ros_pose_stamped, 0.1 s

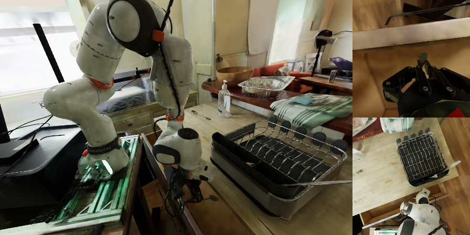R 343 -130 -108, 1 0 -100, -20 98 0, 17. Camera 282 -537 497, 6 90 -44, 99 -11 -11
pose: {position: {x: 0.3428, y: -0.1297, z: -0.1083}, orientation: {x: -0.102, y: 0.995, z: -0.001, w: 0.004}}
gripper: {position: 0.0173}

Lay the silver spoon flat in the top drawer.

pose: {position: {x: 0.3447, y: -0.1296, z: -0.1447}, orientation: {x: -0.149, y: 0.989, z: -0.001, w: -0.001}}
gripper: {position: 0.0000}
